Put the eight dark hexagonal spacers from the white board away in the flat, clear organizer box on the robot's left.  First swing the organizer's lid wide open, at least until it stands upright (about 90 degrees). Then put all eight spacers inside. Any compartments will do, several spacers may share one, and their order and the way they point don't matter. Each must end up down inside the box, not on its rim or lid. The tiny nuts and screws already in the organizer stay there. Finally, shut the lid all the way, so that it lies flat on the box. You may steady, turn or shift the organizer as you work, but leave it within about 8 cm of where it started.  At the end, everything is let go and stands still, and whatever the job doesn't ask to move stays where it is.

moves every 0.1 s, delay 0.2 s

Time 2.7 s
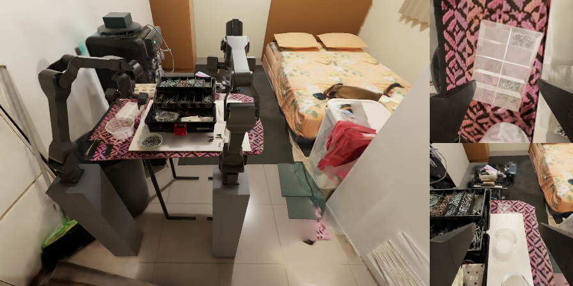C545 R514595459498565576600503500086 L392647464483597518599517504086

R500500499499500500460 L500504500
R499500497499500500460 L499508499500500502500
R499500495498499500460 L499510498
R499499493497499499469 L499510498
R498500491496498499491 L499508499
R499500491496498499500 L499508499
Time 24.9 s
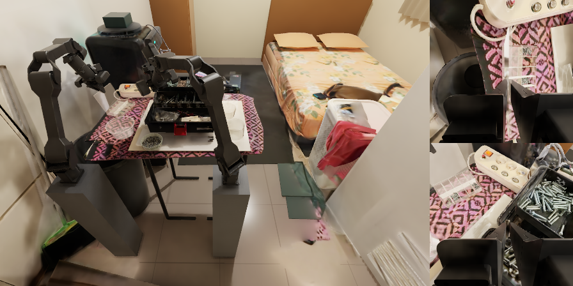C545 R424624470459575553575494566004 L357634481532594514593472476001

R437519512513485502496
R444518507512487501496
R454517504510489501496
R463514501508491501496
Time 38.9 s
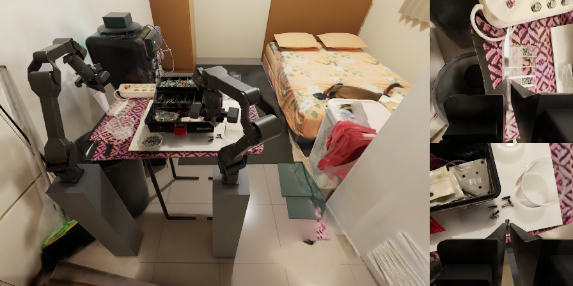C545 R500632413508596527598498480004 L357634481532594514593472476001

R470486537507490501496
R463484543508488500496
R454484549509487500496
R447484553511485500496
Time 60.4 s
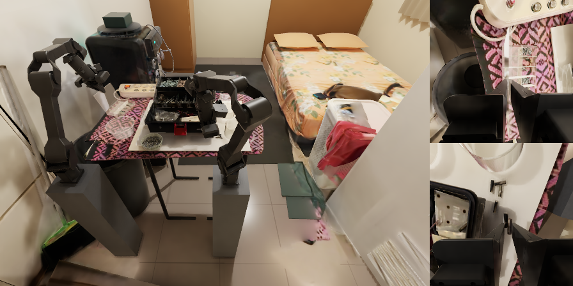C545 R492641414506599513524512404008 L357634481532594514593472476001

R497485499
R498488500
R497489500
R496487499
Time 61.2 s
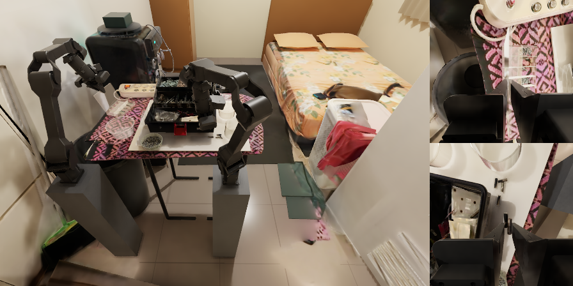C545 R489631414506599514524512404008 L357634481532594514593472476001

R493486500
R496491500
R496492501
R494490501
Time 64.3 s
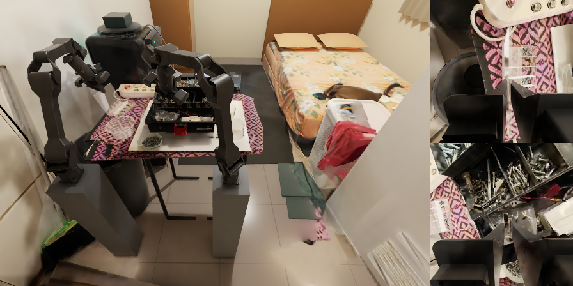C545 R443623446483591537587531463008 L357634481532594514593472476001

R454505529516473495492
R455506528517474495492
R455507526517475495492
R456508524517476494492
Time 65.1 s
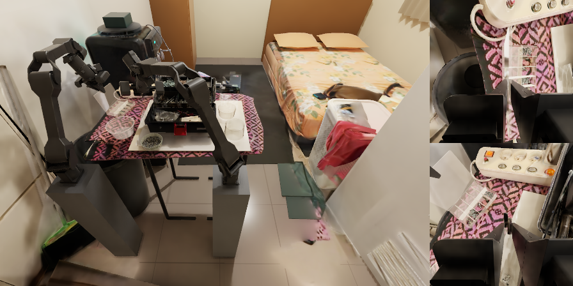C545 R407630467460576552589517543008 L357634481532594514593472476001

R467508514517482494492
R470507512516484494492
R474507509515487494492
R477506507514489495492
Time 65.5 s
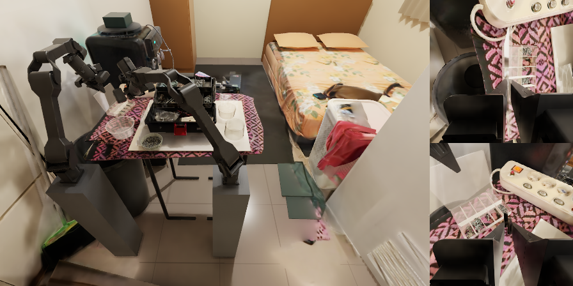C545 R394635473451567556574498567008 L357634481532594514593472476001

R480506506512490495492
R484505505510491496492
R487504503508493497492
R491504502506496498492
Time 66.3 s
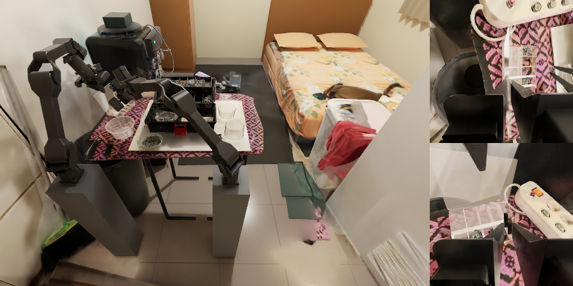C545 R382640477443557560557474578008 L357634481532594514593472476001

hold
hold
hold
hold
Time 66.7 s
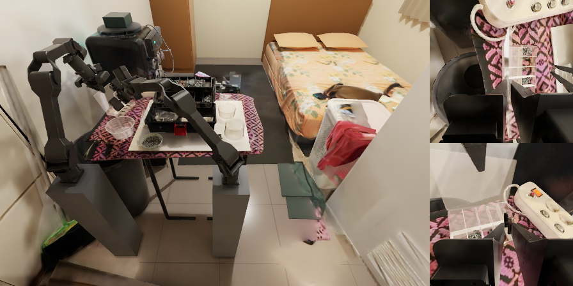C545 R382640477444557560557474578008 L357634481532594514593472476001

R498504502
R497509505
R497512507
R496513506
R497512507
R497511505
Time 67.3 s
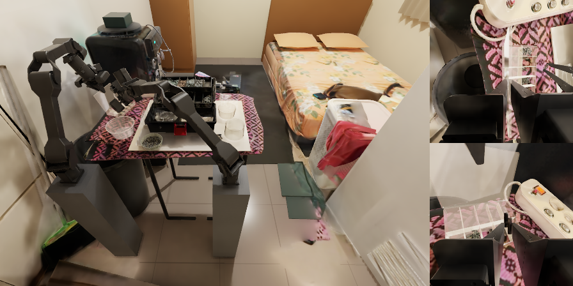C545 R381643479444557560557474578008 L357634481532594514593472476001

R498512505
R497512504
R498508503
R499504501
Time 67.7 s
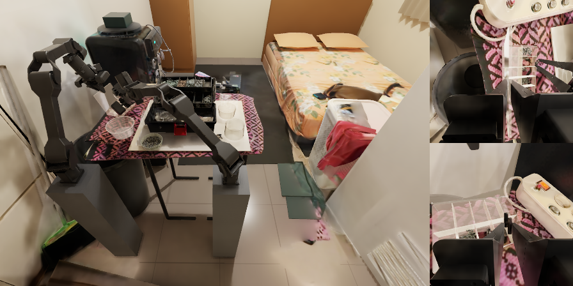C545 R380648481444557560557474578008 L357634481532594514593472476001

hold
hold
R501501501500500500514
R501501501500500500513
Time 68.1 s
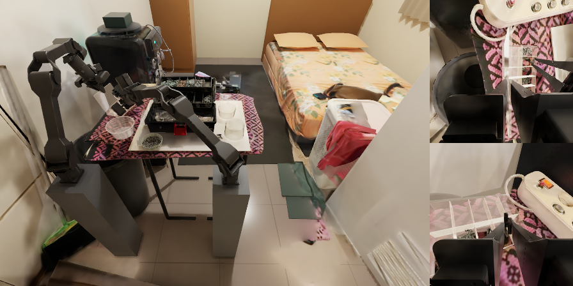C545 R380650481444557560557474578008 L357634481532594514593472476001

R499499499500499500512
hold
R501493499
R503488497
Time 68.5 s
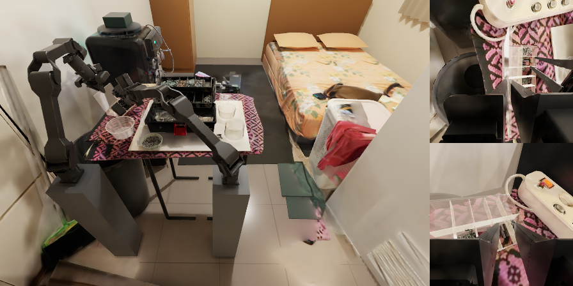C545 R380650481443557560557474578020 L357634481532594514593472476001

R501490496
R501489496
R502488494
R502489494
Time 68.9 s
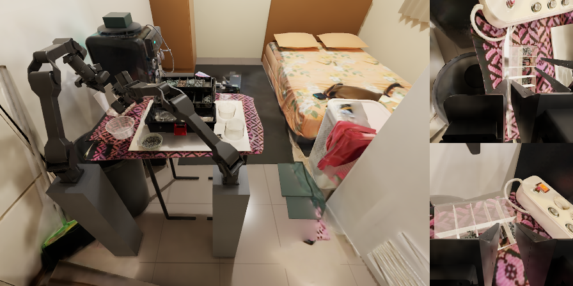C545 R380646480443557560556474578020 L357634481532594514593472476001

R503489495
R503489494
R503489494
R501494496
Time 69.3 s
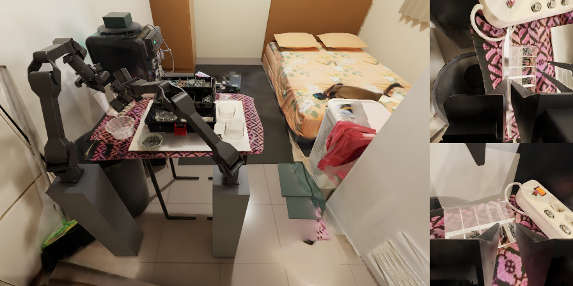C545 R381642478443557560556474579020 L357634481532594514593472476001

hold
hold
hold
hold
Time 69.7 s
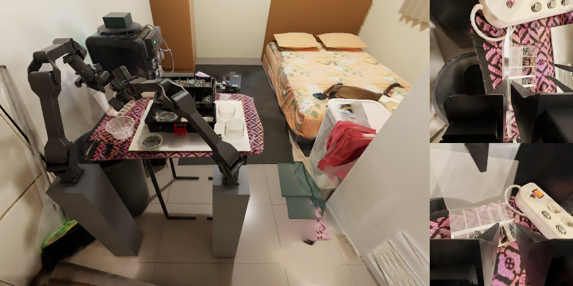C545 R382640477443556560556474579020 L357634481532594514593472476001

R503499500499501499500
R511495501498502499500
R522491501496503498500
R535486501494504497500
R546483499492505495500
R556482494491507494500
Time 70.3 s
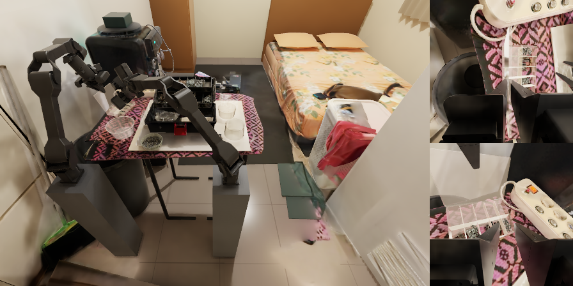C545 R388637477446560559558475578020 L357634481532594514593472476001

R565482488489508494500
R572481482488509494500
R579483475487510494500
R583486466486510494500
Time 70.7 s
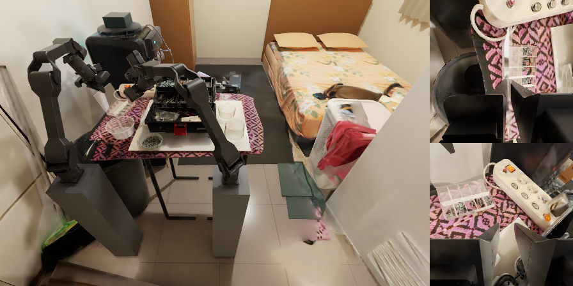C545 R411629474458572555564480574020 L357634481532594514593472476001

R584489458485511494500
R583493451485511494500
R580498445485511495500
R576503440485512495500
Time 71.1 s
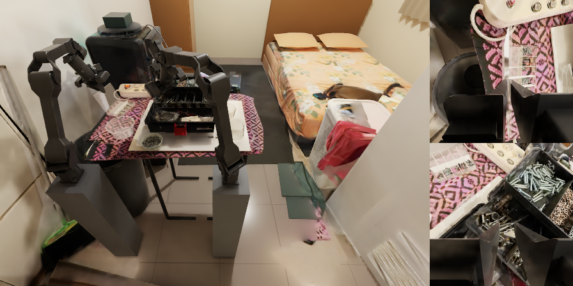C545 R444622461472585546574488567020 L357634481532594514593472476001

R569506438485512496500
R561509438486511496500
R553511441488510497500
R544512445489509497500
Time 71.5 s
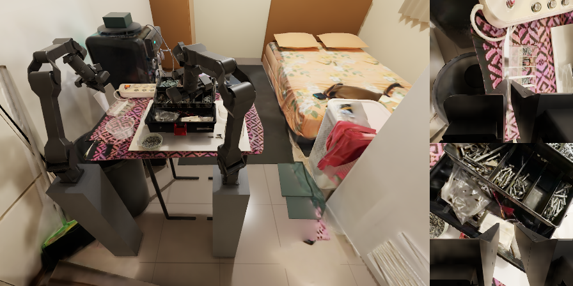C545 R474621437485594531583495555020 L357634481532594514593472476001

R536512452490508498500
R527510461492506498500
R519509470494504499500
R511505483497503499500
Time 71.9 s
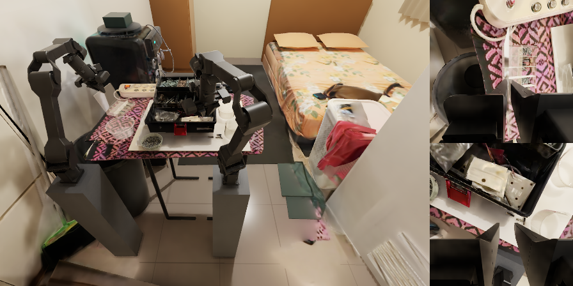C545 R491625417492598519589499545020 L357634481532594514593472476001

R504502493
hold
hold
hold
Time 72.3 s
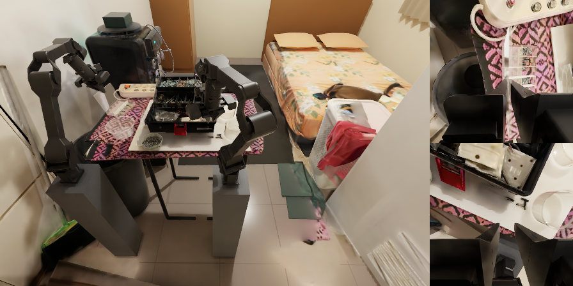C545 R495626410493599515591500542020 L357634481532594514593472476001

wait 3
R512503506500500497500
R535508513500501490500
R541509513499501488500
R523505507499501493500
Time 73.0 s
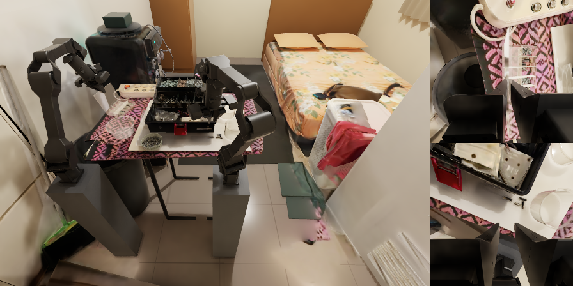C545 R498627412496599515591498541020 L357634481532594514593472476001

R505502502
hold
hold
hold
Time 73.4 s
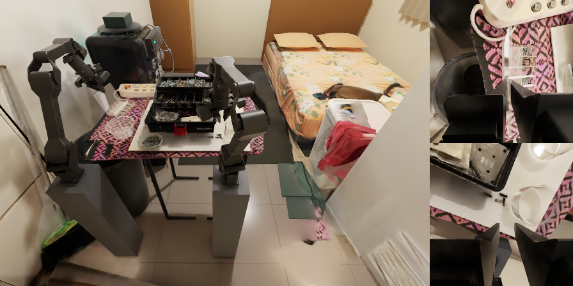C545 R507629414505599515591490541020 L357634481532594514593472476001

hold
R500506502500499500491
R500512502500499500491
R500511502
R501511502
R501513503
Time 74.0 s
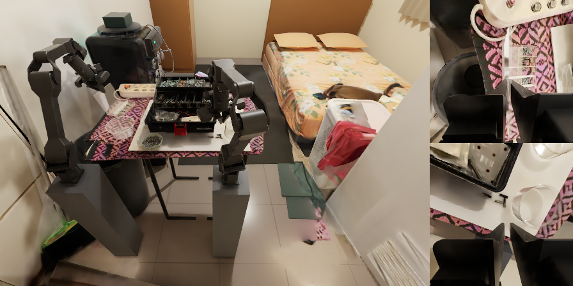C545 R507632415504599515591490541010 L357634481532594514593472476001

R500512502
R500512502
R501513502
R501512502
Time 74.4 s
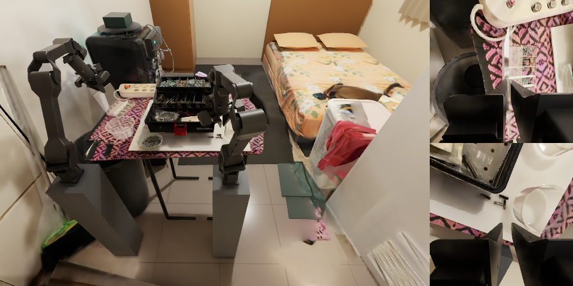C545 R507636416504599515591490541011 L357634481532594514593472476001

R500510502
R500510502
R500510502
R500508502
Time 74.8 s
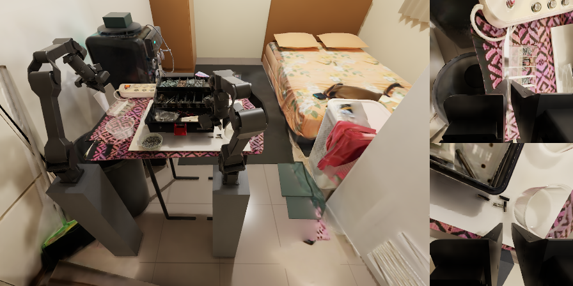C545 R507641416504599515591490541011 L357634481532594514593472476001

R500508501
R500507501
R500507501
R500505502
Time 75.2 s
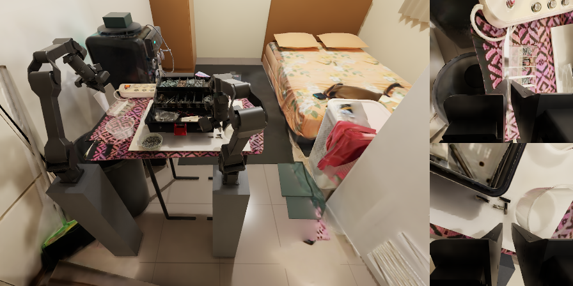C545 R507644417504599515591490541011 L357634481532594514593472476001

R500505501
R501505501
R500504501
R500503501
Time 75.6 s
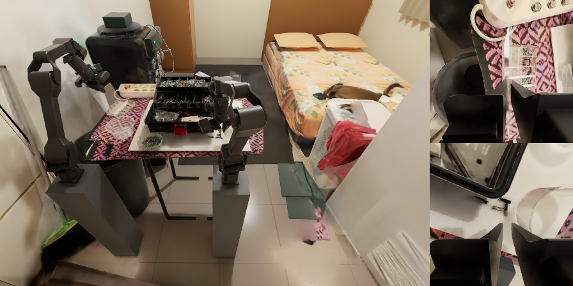C545 R507647417504599515591490541011 L357634481532594514593472476001

R500504500
R500504501
R500505501
R500505501
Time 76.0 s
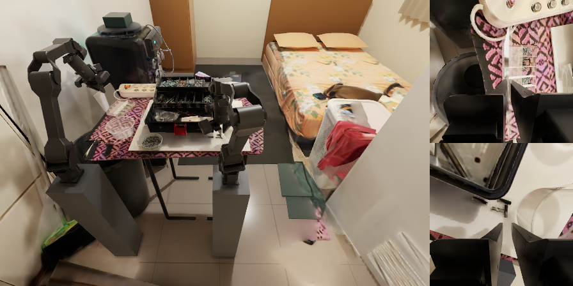C545 R507648418504599515591490541011 L357634481532594514593472476001

R500505501
R500504501
R500504501
R500503500
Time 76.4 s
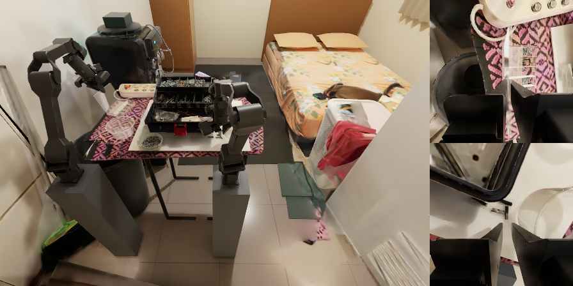C545 R507650418504599515591490541011 L357634481532594514593472476001

hold
hold
hold
hold
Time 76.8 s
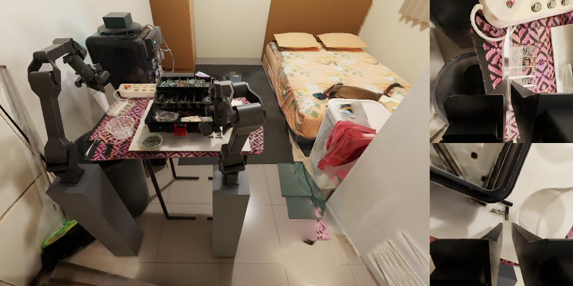C545 R507651418504599515591490541011 L357634481532594514593472476001

hold
R501502501
R501504501
R500506501
R500505501
R500504501
R500504501
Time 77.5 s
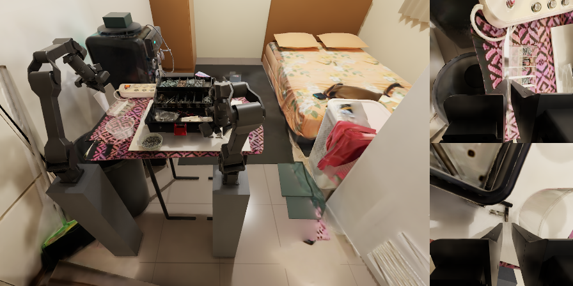C545 R508653418504599515590490541011 L357634481532594514593472476001

R500505501
R500505500
R500503500
R500503501
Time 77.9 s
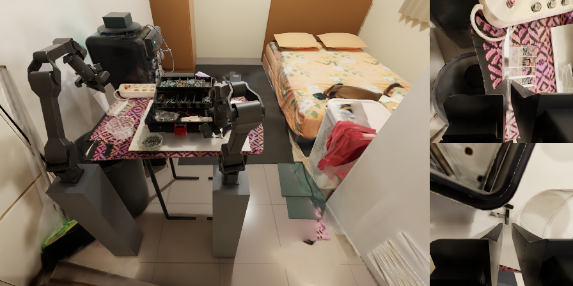C545 R508654419504599515590490541011 L357634481532594514593472476001

R500504501
R500504501
R500503501
R500503501
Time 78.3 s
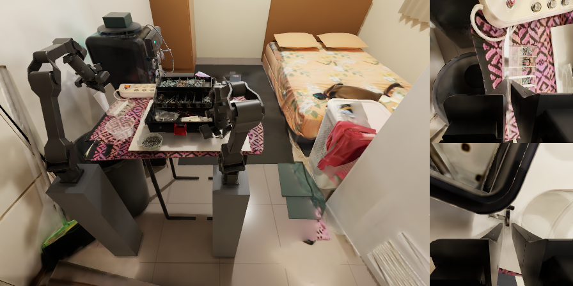C545 R508656419504599515590490541011 L357634481532594514593472476001

R500503500
R500503500
hold
hold
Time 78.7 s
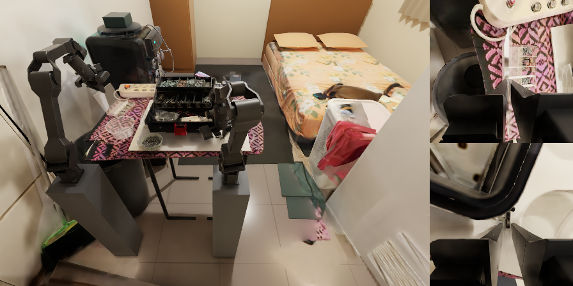C545 R508657419504599515590490541011 L357634481532594514593472476001

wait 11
R501501499499501500488
R501501499499501500488
hold
R501500500
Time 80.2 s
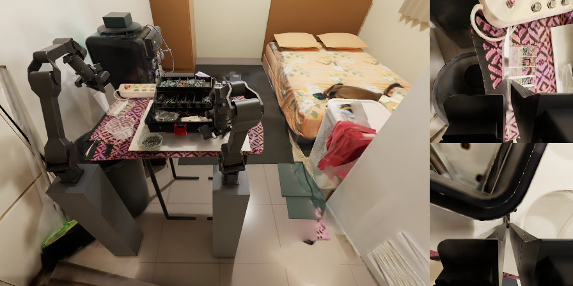C545 R507657419503599514591491542003 L357634481532594514593472476001

R501499500
hold
R500493500
R499489498
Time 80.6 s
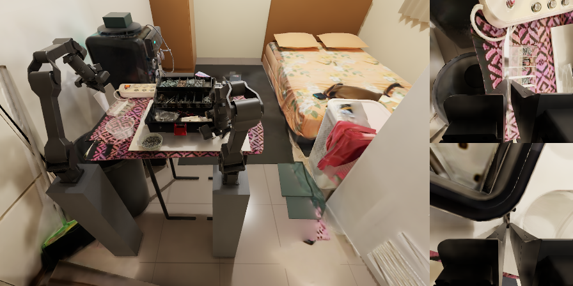C545 R507657419504599514591491541003 L357634481532594514593472476001

R499486497
R498485497
R498485497
R498485497
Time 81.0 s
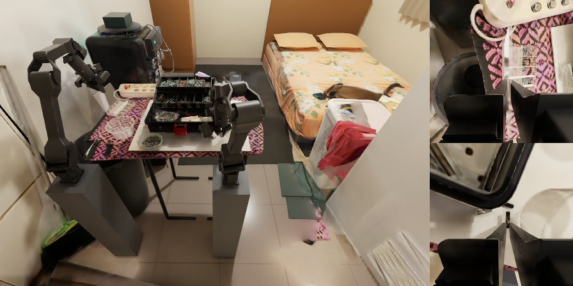C545 R507653418504599514591491541003 L357634481532594514593472476001

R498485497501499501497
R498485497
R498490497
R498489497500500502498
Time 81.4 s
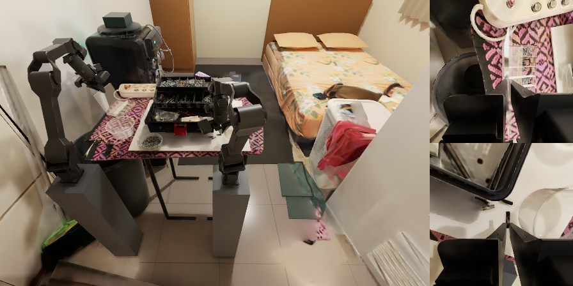C545 R507647417504599515591491541002 L357634481532594514593472476001

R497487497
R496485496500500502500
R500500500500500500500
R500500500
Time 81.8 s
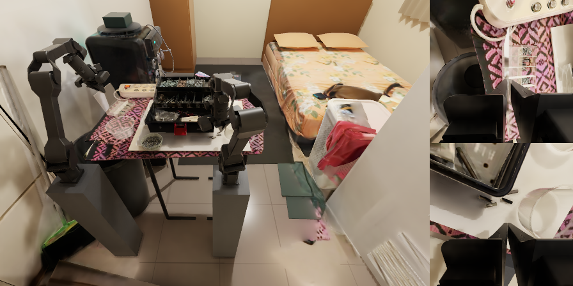C545 R506643416502599515591492542000 L357634481532594514593472476001

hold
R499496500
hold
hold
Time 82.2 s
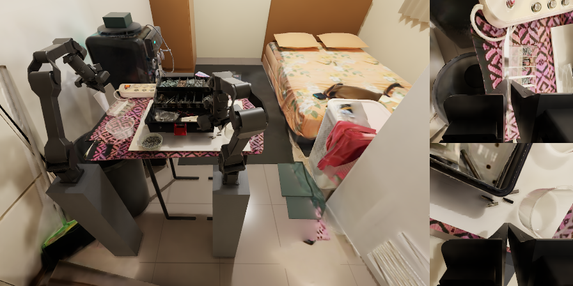C545 R506642416502599514591492542000 L357634481532594514593472476001

R499498501502507504500
R498496502504514507500
R498496503504517508500
R497496503503517508500
R498497503503517508500
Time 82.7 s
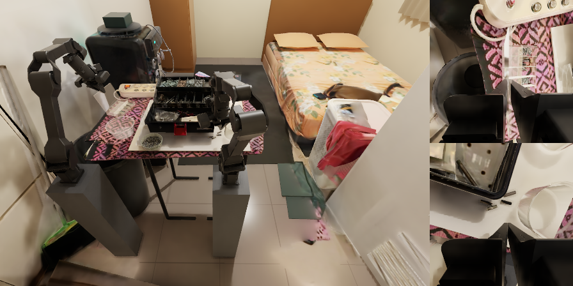C545 R505641417499598518595496530000 L357634481532594514593472476001

R498497503504518508500
R498497503504518509500
R498497503504518509500
R498497503504517508500
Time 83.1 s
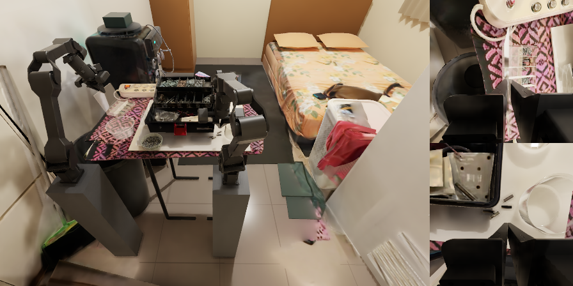C545 R504640419494597524600505505000 L357634481532594514593472476001

R498497503504517508500
R498497504504517508500
R498497505504517508500
R498498505503518509514
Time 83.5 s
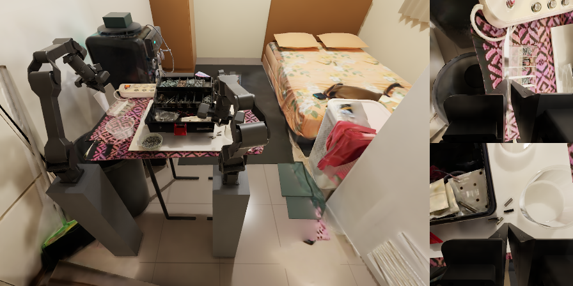C545 R504639420490594531597516482000 L357634481532594514593472476001

R499498505503518509510
R499498506504517508523
R499499506504517508510
R499500506504517508523
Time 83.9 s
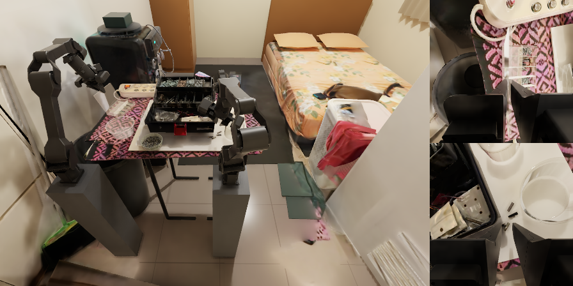C545 R503638423489592539587528460015 L357634481532594514593472476001

R499500506504518508513
R499501506504518508523
R500501507504518509513
R501502509503517509523
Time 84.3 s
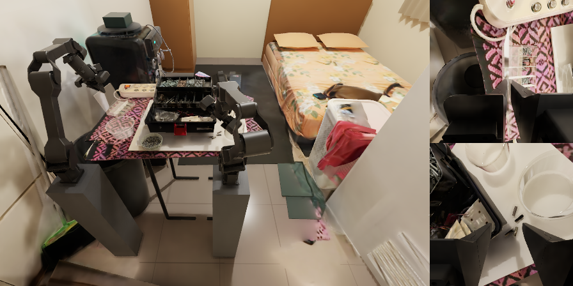C545 R502638425490588547572539442044 L357634481532594514593472476001

R501504510503517508513
R501505510504518508523
R501506510504517508513
R501504506502510505508
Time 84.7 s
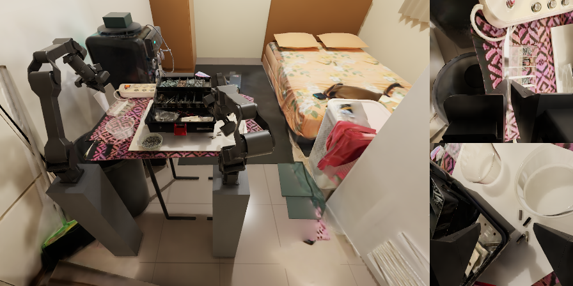C545 R503639429493584553551549429075 L357634481532594514593472476001

R501504505501508504500
R501505506502510504500
R501506507502511505500
R501503504501507503500
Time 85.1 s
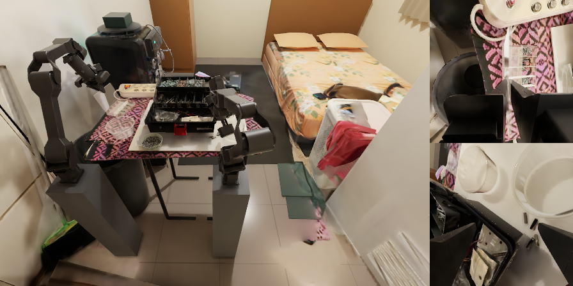C545 R503640432496582557535555424086 L357634481532594514593472476001

R501503504501506503500
R501504504502507503500
R501505504502508504500
R501504504501508503500
